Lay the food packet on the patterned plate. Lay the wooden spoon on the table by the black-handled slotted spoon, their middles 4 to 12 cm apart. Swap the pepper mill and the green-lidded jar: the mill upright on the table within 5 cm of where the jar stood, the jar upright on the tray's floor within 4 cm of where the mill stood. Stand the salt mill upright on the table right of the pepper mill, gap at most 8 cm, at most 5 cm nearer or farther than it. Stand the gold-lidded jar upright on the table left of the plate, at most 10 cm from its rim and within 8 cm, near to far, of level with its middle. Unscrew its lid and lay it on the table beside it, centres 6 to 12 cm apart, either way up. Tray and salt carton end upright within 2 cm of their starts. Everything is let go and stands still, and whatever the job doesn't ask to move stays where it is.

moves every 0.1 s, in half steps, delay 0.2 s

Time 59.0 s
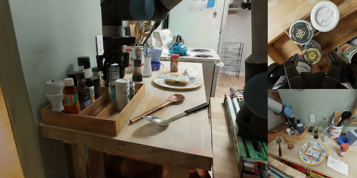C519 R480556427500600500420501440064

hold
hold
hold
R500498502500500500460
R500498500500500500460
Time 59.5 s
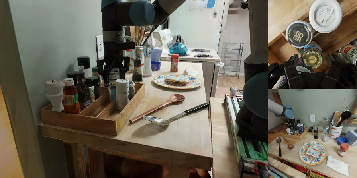C519 R480556427500600500420500440064

R500498500500500500460
R500498502502500500460
R500498502500500500460
R500498500500500500460
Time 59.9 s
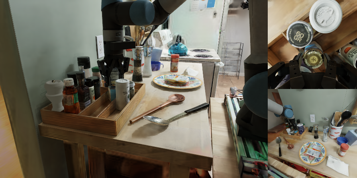C519 R480556427500600500420500440048

hold
hold
hold
hold
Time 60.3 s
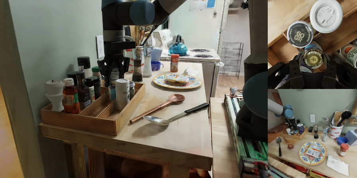C519 R481556427500600500420500440048

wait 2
R498468502
R498402502
R502342498
R508350496
R506418496
R502476500
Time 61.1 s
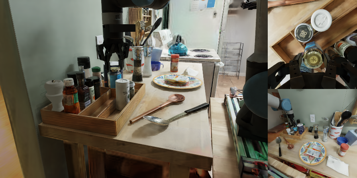C519 R481534427500600500420500440048

hold
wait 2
R524498513
R585496538
R657496560
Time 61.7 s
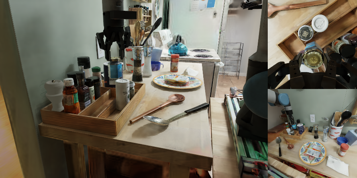C519 R482531427500600500420500440048

R701504559
R691512539
R636514517
R564510506
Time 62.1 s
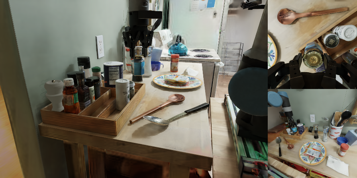C519 R513531437500600500420500440048

R518506500
R502504498
R502504498
R502504498
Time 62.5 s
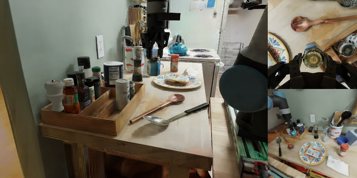C519 R521533438500600500420500440048

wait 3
R506516510
R519554536
R538600563
R554626575
R560620564
R547584541
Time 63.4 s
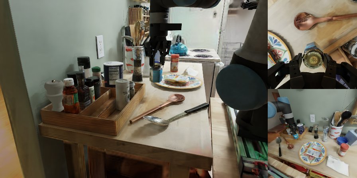C519 R527547447500600500420500440048

R524542517
R504510504
R500502500
hold
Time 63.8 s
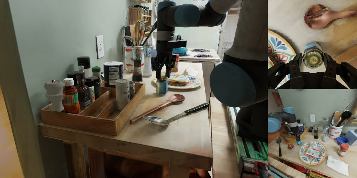C519 R533558452500600500420500440048

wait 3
R498504500
R498506500
R498506500
R500502500500452500490
R500502498500404500490
R500502498500370500490
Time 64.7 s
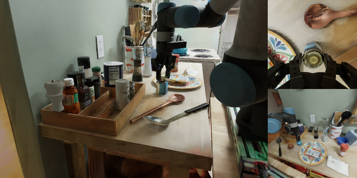C519 R533558452500600500424500435048

R500500498500370500490
R500500500500370500490
R500500498500370500490
R500500500500370500490
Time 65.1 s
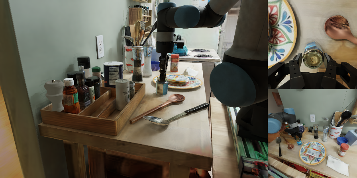C519 R533559452500600500497500400048

R500500500500370500490
R500500500500370500490
R500498498500372500490
R500486498500420500490
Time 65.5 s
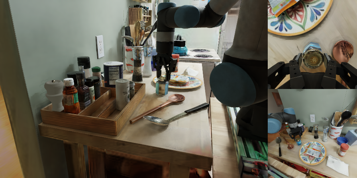C519 R533559452499600500579500438048

R500474498500466500490
R500472500
R498482502
R498492502
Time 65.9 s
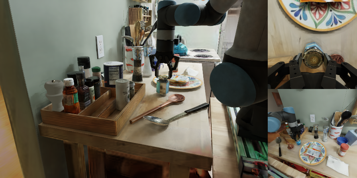C519 R533556451500600499592500460048

R498496502
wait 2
R482494518500488500490
R439488554500460500490
R398488585500436500490
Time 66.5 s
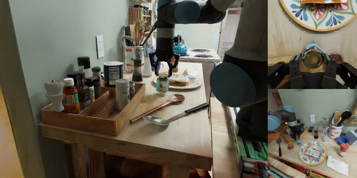C519 R532555452500600500592500461048

R400494578500440500490
R445500541500468500490
R484502510500490500490
hold
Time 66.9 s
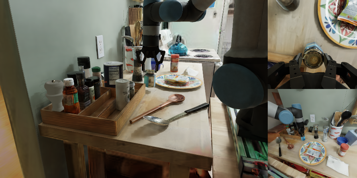C519 R517553465499600500600500493048

hold
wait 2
R522504483
R561510450
R578512438
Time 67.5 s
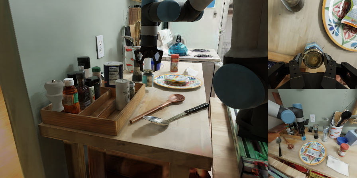C519 R517553464500600500600500493048

R551506459
R516500490
hold
hold
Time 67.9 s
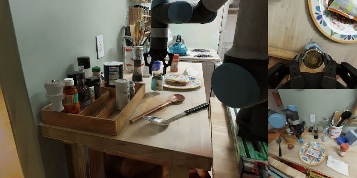C519 R527555456500600500600500494048

hold
R512506492
R535518473
R545524463
R531516475
R510504494
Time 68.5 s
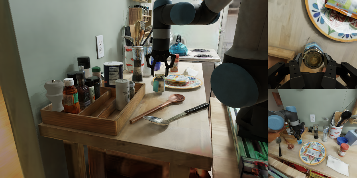C519 R532558452500600500600500494048

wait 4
R500504500
R500508500
R500508500
R500506500500452500490
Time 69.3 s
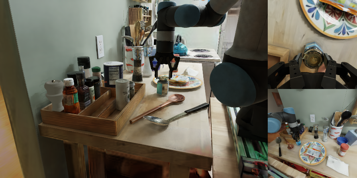C519 R533558452499600500600501493048

R500504498500404500490
R500504498500370500490
R502504498500370498490
R502502498500372498490
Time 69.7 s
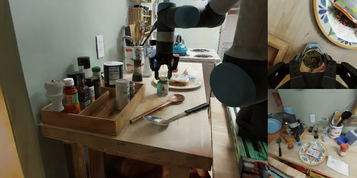C519 R533558452499600500592501540048

R500502498500370498490
R500502496498370500490
R498502498498370500490
R500502498500370500490
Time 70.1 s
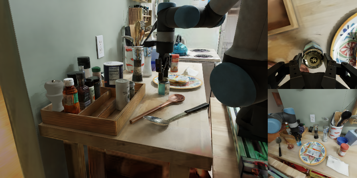C519 R533559452500600500532500595048

R498500498500372500490
R500488498500418500490
R500476498500466500490
R500474498
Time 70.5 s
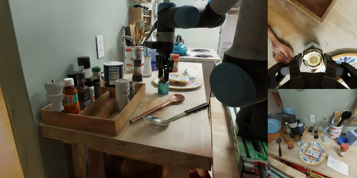C519 R533557452500600500457500590048

R498486498
R498496500
hold
hold
